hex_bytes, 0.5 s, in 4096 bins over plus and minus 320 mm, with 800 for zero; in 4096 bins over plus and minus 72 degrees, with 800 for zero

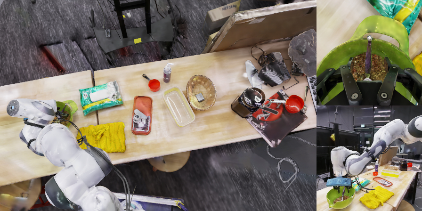R -551 1152 315, 16 97 18, 81 -2 -59, 62. Camera 1216, 0 96 29, 100 0 0

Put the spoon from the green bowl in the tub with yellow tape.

7FF8008028057FF7FDE6E
